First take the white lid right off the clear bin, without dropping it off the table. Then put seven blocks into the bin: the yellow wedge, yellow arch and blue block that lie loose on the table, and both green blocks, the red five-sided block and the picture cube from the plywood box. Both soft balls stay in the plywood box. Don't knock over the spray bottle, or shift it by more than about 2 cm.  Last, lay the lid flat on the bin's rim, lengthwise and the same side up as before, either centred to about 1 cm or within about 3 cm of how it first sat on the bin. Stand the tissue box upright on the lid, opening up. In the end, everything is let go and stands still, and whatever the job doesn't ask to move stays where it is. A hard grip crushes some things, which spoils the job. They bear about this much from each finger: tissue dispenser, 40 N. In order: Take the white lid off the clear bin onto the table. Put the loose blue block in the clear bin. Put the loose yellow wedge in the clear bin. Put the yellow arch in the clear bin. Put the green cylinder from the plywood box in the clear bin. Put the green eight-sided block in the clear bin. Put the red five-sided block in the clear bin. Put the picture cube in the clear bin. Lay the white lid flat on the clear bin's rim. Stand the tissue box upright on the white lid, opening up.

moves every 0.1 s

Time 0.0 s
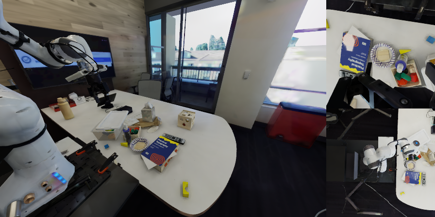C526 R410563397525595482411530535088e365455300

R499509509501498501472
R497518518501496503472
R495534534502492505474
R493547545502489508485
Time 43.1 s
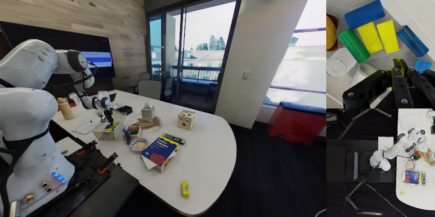C526 R368655474501600498431502573008e373505395

R499512508502499501514
R499512508502499501508
R500511507502499501508
R500509505
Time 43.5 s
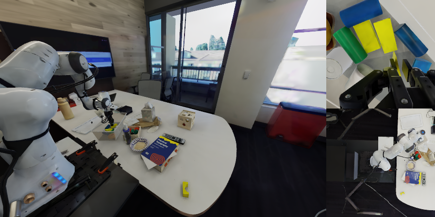C526 R368657475500600499431501572017e373507396

R500505503
R500501502
R499498501
R499497500
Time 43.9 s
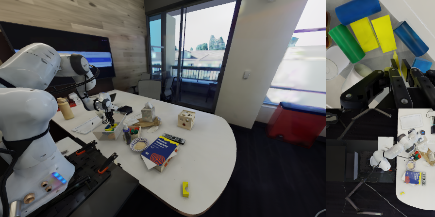C526 R368658476500600500431500572015e373509396

R499497498
R500498497
R500498497
R500498497
R500498497
R500498497
R500498497
R500498497
R500498497
R500498497
R500498497
R500498498
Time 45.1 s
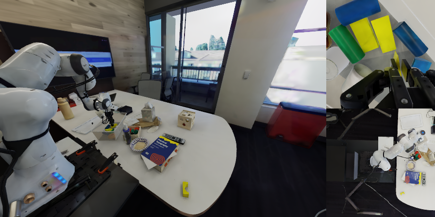C526 R368658476500600500431500572015e373508396

R500499498
hold
hold
hold
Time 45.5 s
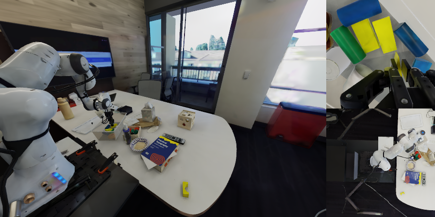C526 R367657476500600500431500572015e373507396

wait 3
R501487501
R501473501
R501449500500498500500
R502430498499496500500
R512424479498493499525
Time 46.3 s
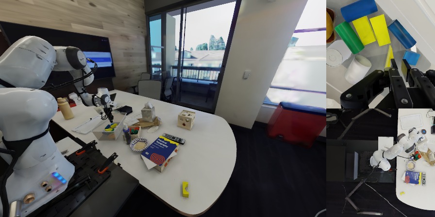C526 R367645478499600501429499571016e374499393

R523426460498491499525
R538447436498491499522
R549467420498492499513
R554484413499492499500
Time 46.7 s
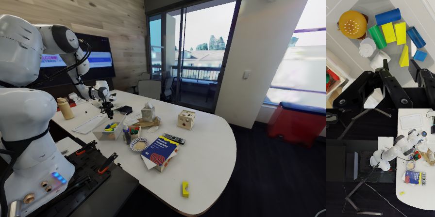C526 R376630463499600499424500565040e378482382

R554492413501492499500
R551495415501491499500
R548494418502491500500
R546492421502491500500
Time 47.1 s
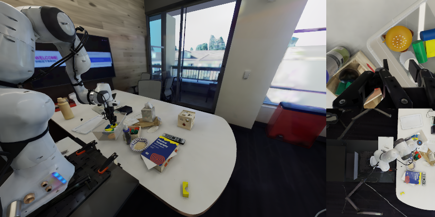C526 R392631437500600497420502560040e386472373

R546491423503491500500
R547491425503491500500
R547491427503491500500
R549493430503491500500
